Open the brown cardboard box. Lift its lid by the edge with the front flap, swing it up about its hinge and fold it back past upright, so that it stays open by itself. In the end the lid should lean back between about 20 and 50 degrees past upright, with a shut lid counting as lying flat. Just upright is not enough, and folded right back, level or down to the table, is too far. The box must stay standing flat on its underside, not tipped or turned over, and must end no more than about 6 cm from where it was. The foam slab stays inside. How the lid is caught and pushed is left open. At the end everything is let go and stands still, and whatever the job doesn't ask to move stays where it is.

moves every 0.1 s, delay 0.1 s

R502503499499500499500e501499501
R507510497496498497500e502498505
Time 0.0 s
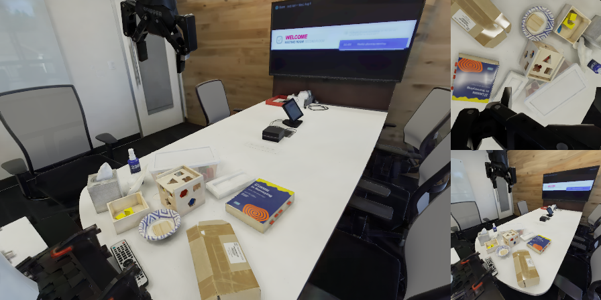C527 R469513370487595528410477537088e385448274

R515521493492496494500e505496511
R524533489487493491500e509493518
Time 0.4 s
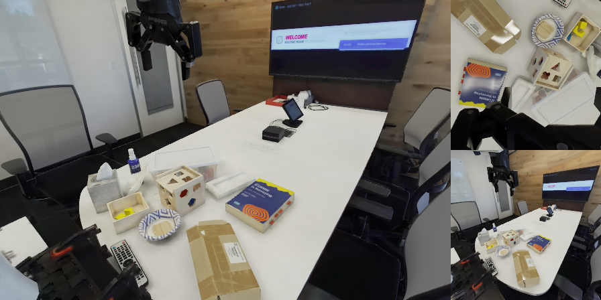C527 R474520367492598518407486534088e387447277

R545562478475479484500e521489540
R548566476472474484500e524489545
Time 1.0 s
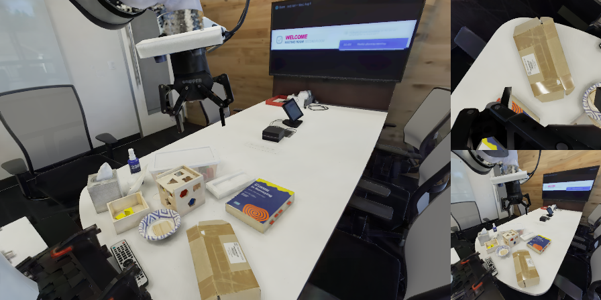C527 R493550357519596478402517491088e398443296

R527578490470450498500e539504554
R518581496471447502500e541508552
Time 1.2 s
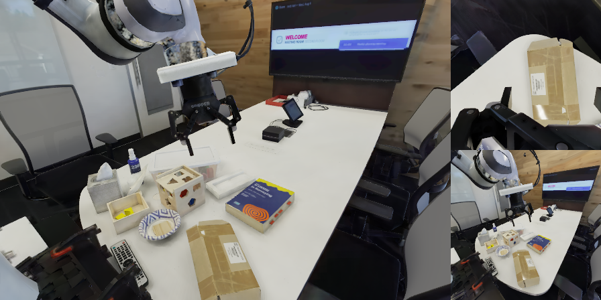C527 R498564354530589467410515459088e404444306

R506584500473446507500e543512550
R494587503475445511500e543516547
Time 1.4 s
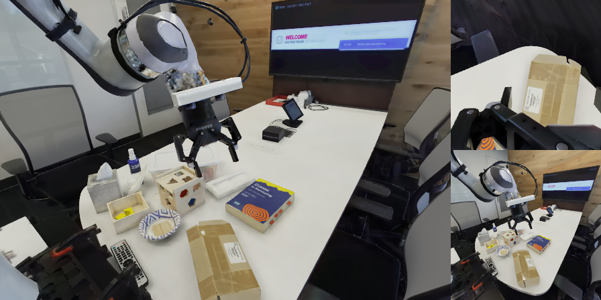C527 R498573354536586464420508440088e408445311

R481588504478446515500e542519543
R470586504481447518500e540521540
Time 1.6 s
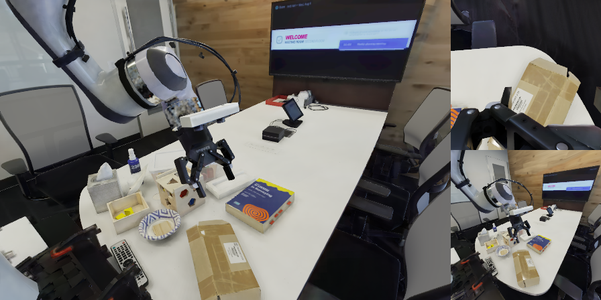C527 R496587354542583463440495420088e414447318

R460582502484450520500e537522535
R453576500487454521500e534523530
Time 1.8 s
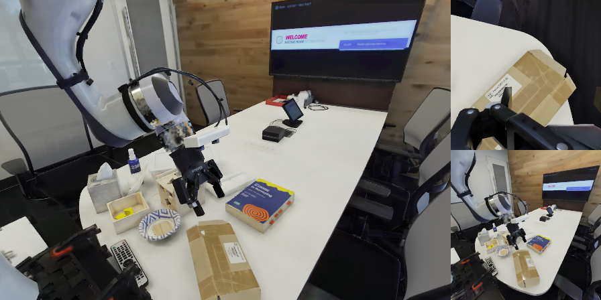C527 R490600354543584466463482409088e420450324

R450567498489459521500e531522525
R450557497492464520500e528520520
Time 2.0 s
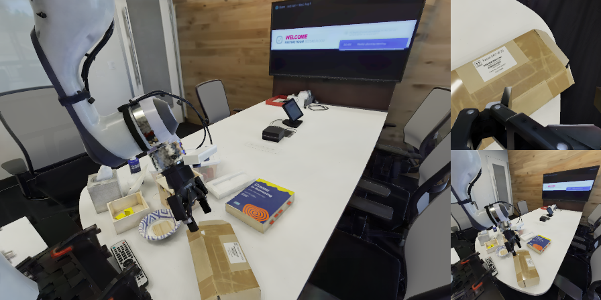C527 R480613353540586470491471405088e425454330

R455546497494470518500e523518515
R463534497496476515500e518514510
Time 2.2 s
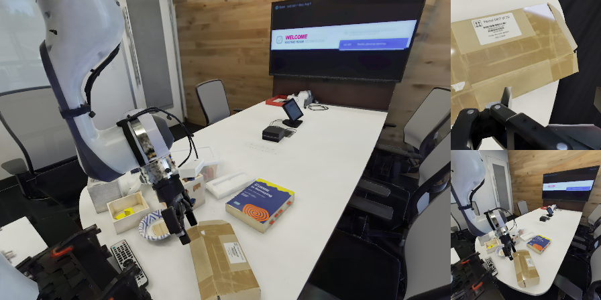C527 R474619352538588472505468405088e428457332

R475521498498483510500e512509505
R487510500500490506500e507504500
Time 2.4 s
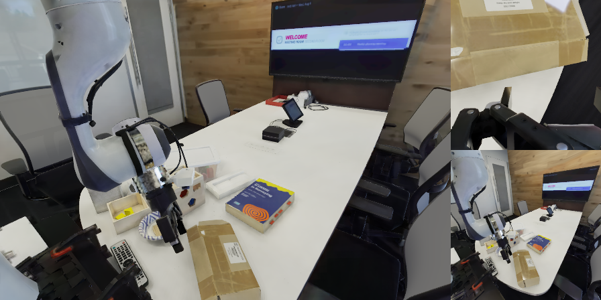C527 R470623351535590473515466407088e430459334

R495503501501494504500
R499500502501497503500
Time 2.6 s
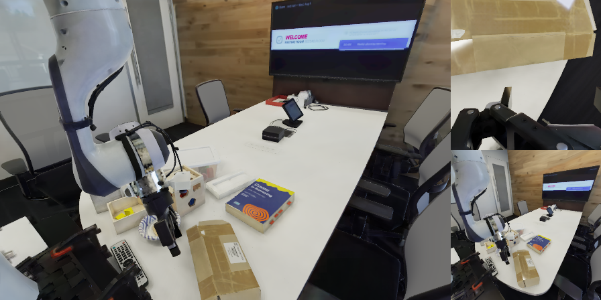C527 R468624351535590473518466408088e431459335

R500499502501497502500
R500498502
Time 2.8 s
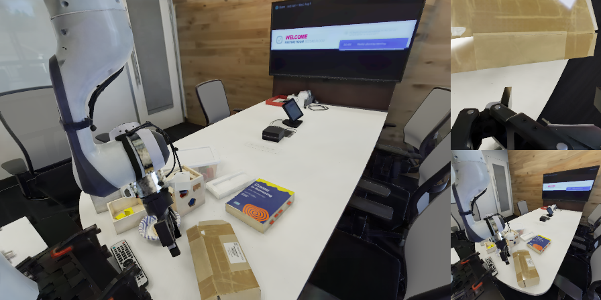C527 R468624351534590474519466408088e431459335

R500498502
R500498501
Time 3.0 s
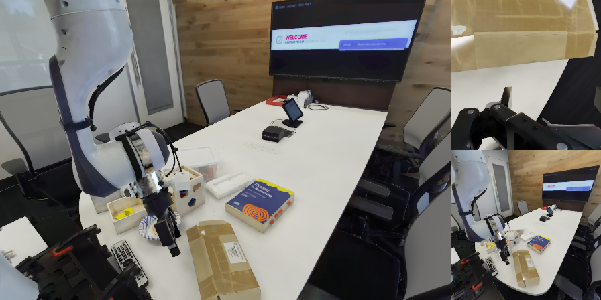C527 R468625352534590474520466408088e431459335

R501498501
R501498501
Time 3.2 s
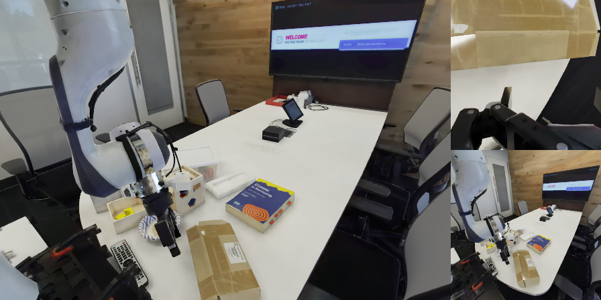C527 R468625352533591475521467408088e431459334

R501498501
R501498501
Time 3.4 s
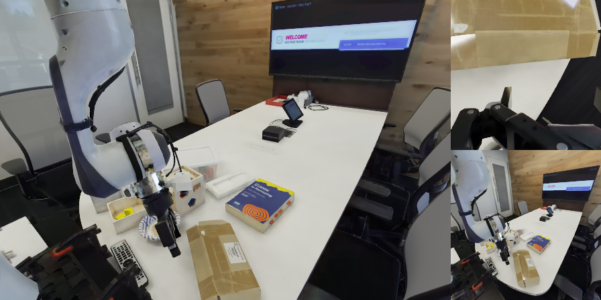C527 R468625351533591475522467408088e431459334

R501498501
R501498501
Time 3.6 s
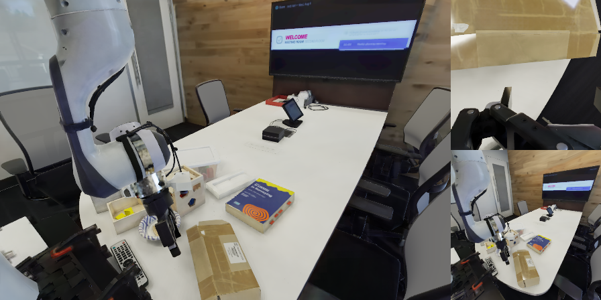C527 R468624352533591475522467408088e431459334

R501498500
hold
hold
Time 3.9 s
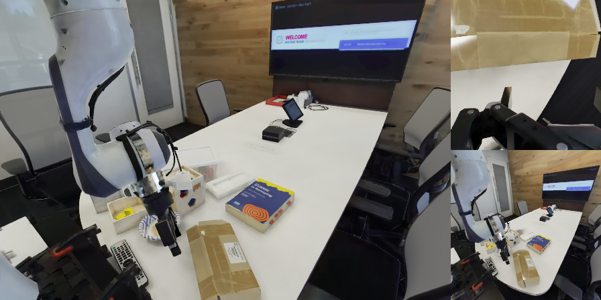C527 R468624352534591475522467408088e431459334

hold
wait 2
R500515500504499500460
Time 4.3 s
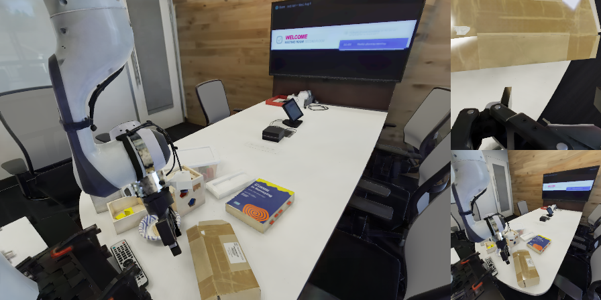C527 R468624352534591475522467408088e431459334

R501529501508498500460
R503544501511498500460
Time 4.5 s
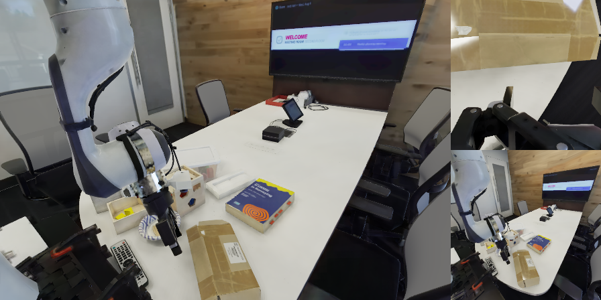C527 R468625353536591480524470408074e432460334

R506556501511499500460
R505550501508501501460
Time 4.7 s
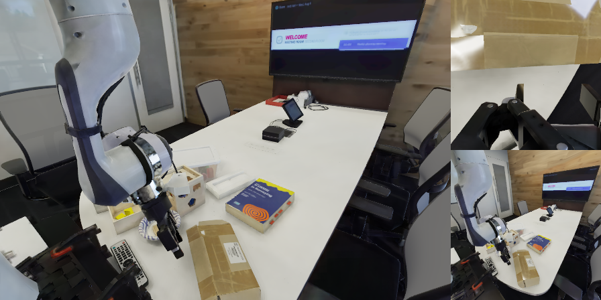C527 R469629352538592486526475407053e436463336

R506552506508501500460
R507553511509500498460
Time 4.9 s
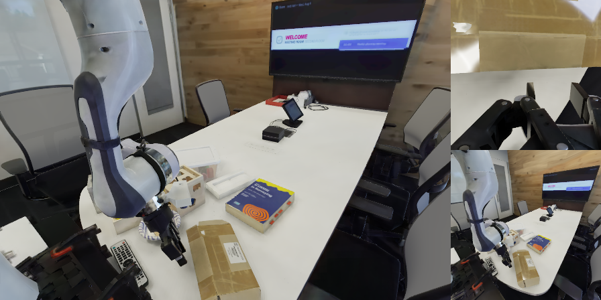C527 R470637351538592490527479406028e442469338

R510549512509500495468
R513546510507501493478
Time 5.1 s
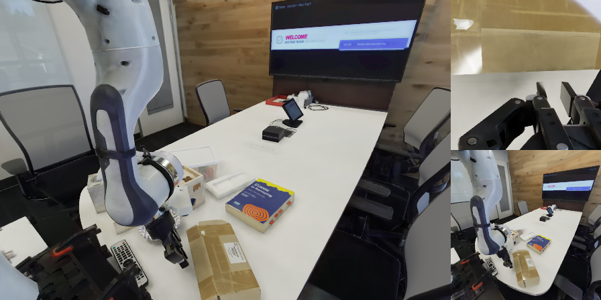C527 R471641352539592494528482406012e445472338

R511534509504502494488
R508523508503502495500
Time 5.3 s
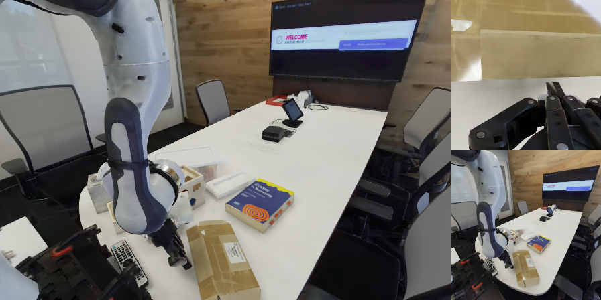C527 R473646353543590496527483405000e449477339

R506509508503502496500
R505499507503502496500
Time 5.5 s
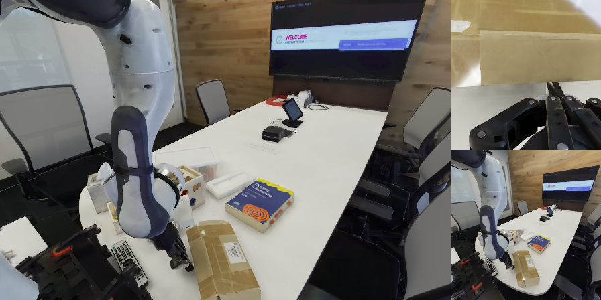C527 R474647354544590497527484405000e450478340

R508488506502502495500
R511479506502502495500
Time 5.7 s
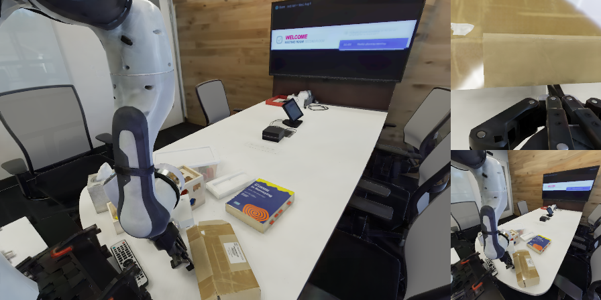C527 R474646354544590497527484405000e449478339

R515467506502502495500
R516458505502502495500
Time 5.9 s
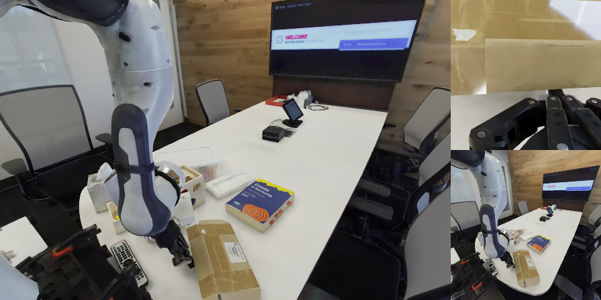C527 R476643356546589499526485405000e448475339

R519451505501502494500
R522448504501502494500
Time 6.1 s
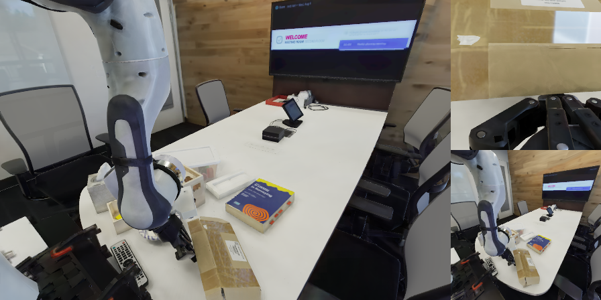C527 R480637357549587500526486404000e445471337

R528448506501502494500
R533449508501501494500
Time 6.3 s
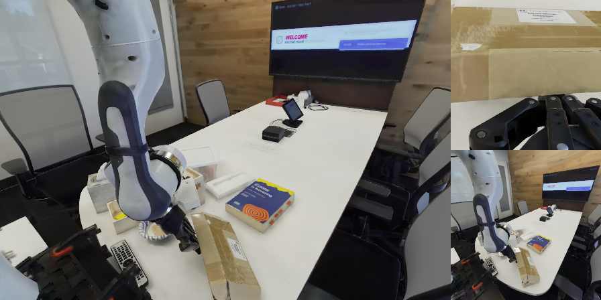C527 R485628359553585501525486404000e441465333

R536458509501501494500
R537466511501501495500
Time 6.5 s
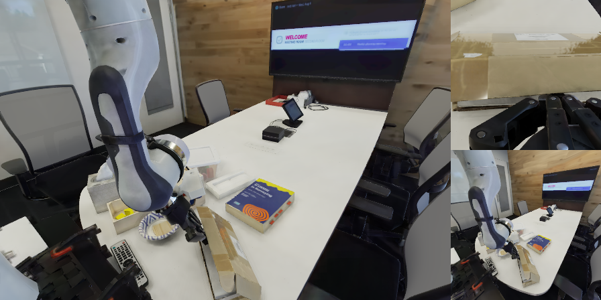C527 R491621360556583502524486404000e438462331

R531477510501501497500
R534486513500502498500
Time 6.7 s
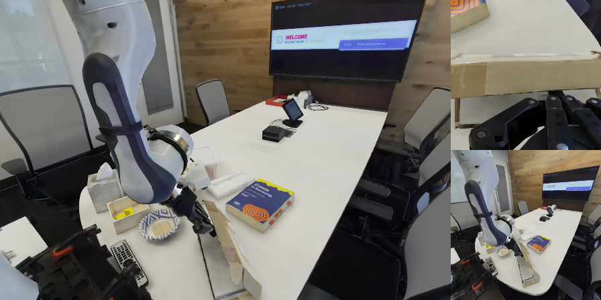C527 R495618361558582503524486404000e437461330

R539492514500502499500
R535496513
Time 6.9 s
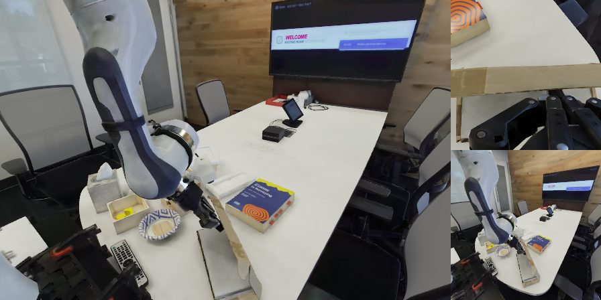C527 R500615363559581502523486404000e437460329

R538503515
R541511515
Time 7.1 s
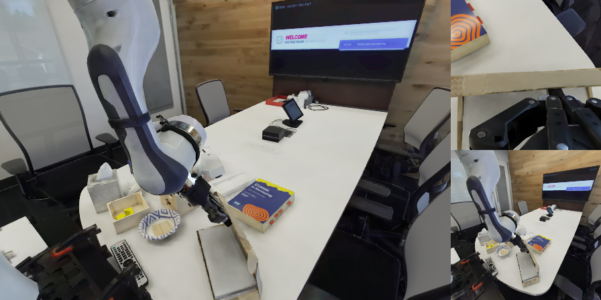C527 R507613365560580503523486404000e437461329

R536516514
R538524515
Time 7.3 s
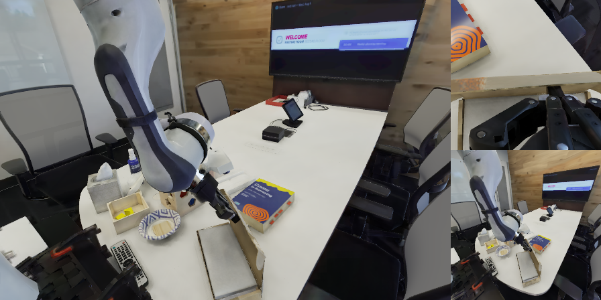C527 R511612366561580503523486404000e439462330

R540530515
R538534515499501503500
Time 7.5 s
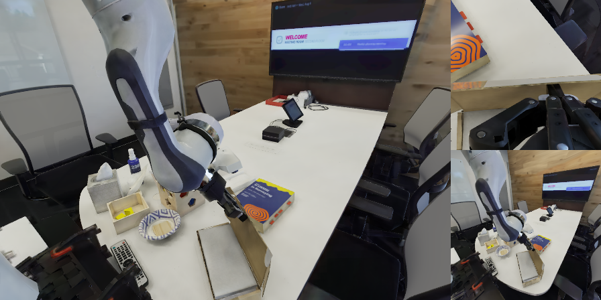C527 R516614368561579502523485404000e442465331

R536537515499501504500
R528535513499500505500
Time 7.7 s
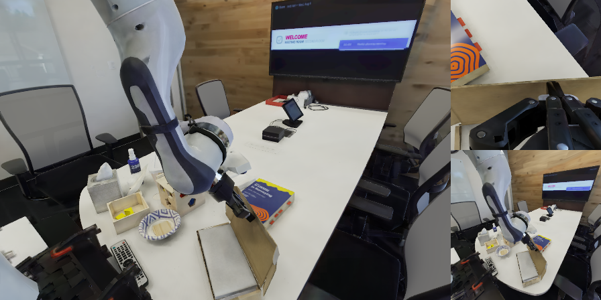C527 R522617370560580502523485404000e446469333

R522532512499500506500
R516527510499500506500
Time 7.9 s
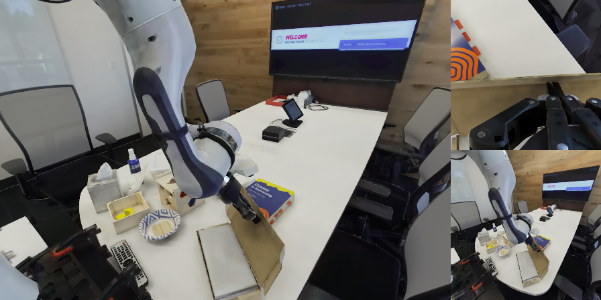C527 R524619370559581501523485404000e447472334

R512522508499501506500
R501512505499501506500
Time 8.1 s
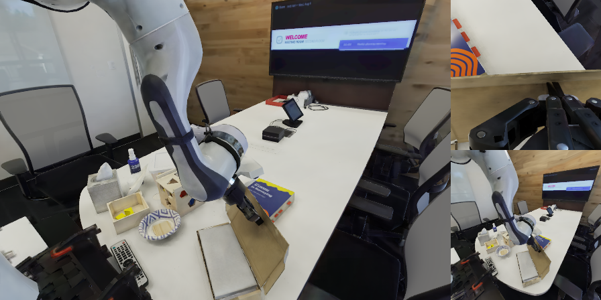C527 R526621371557582501523485404000e449474334

R492504502499500505500
R476489497499500506540
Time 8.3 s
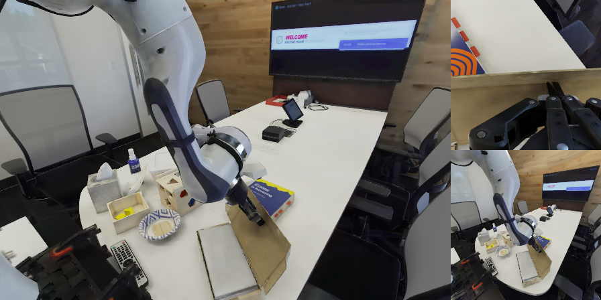C527 R526622371555583500524485404000e449474335

R463475493499500506540
R452458489498501507540
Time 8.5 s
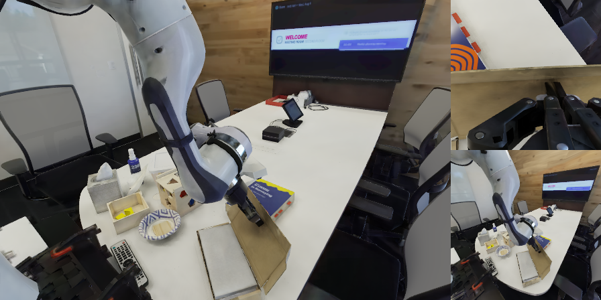C527 R523620371553585501525485404014e448472334

R445446486497501507540
R444436484497501508540
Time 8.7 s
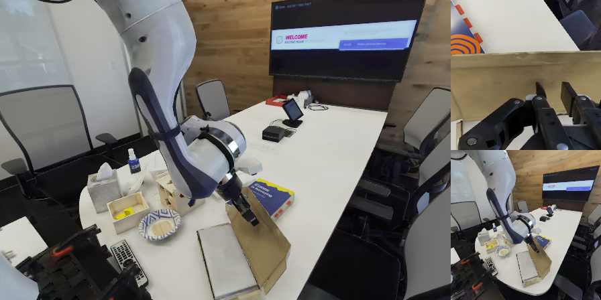C527 R518614369550587500525485404033e443466332

R443432483497501508540
R456450485498501506540
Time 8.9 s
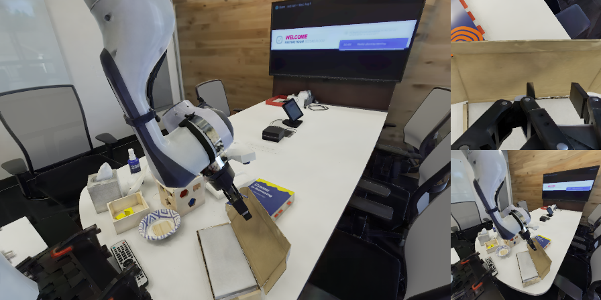C527 R511605368546589499525485404053e435459327

R469470487498501504536
R480488488497501502526
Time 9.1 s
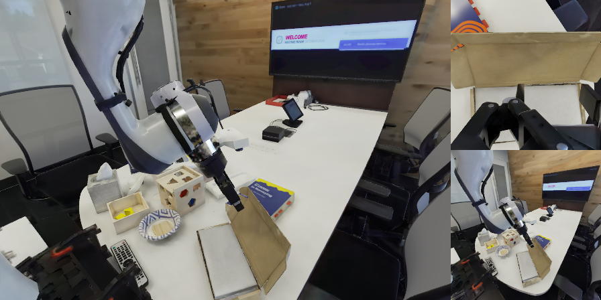C527 R506597367545589500526487404072e429453322

R489500491497501502516
R494505493497502502506
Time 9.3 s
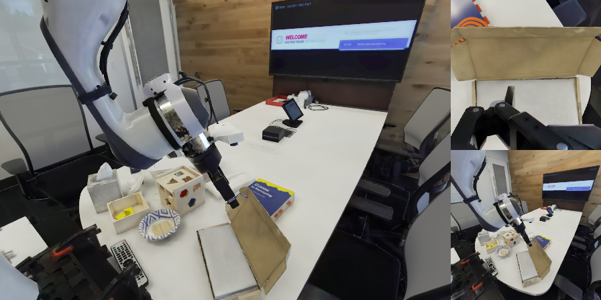C527 R504596366544590500527486405089e426452320

R497505495497502501500
R499504497497502501500
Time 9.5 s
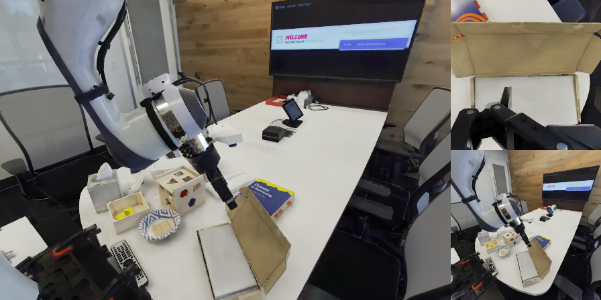C527 R504596365543590498526486405088e426452320

R500502500
hold
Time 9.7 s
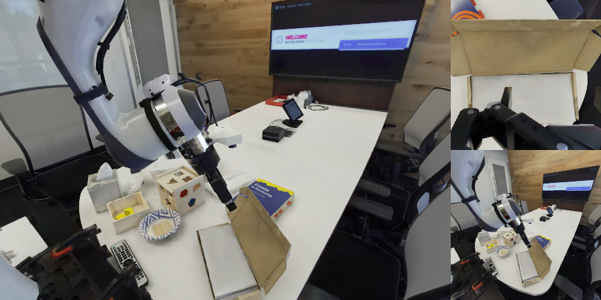C527 R503597364543590497525484404088e426452321

hold
hold
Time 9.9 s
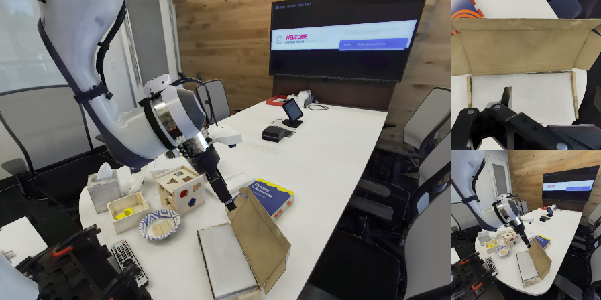C527 R503597365543590496525484405088e426452321

hold
hold
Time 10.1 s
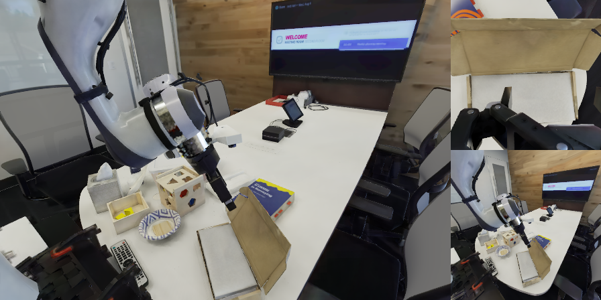C527 R503597364543590496525484405088e425452321

hold
hold
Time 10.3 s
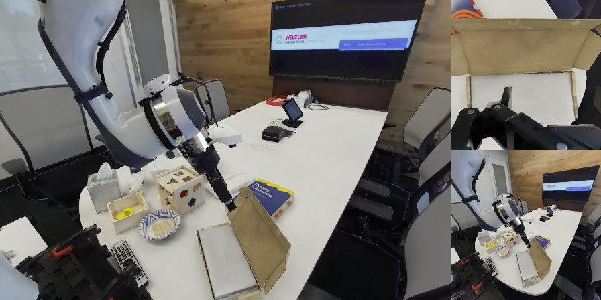C527 R503597364543590496525484405088e426452321

hold
hold
